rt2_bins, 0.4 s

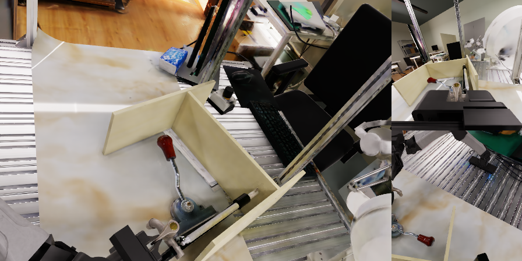R 544 -280 160, 89 46 -3, 45 -88 -18, 5. Camera 325 -509 765, 45 57 -68, 89 -30 34

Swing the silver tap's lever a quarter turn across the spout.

0 130 129 133 126 130 136 255
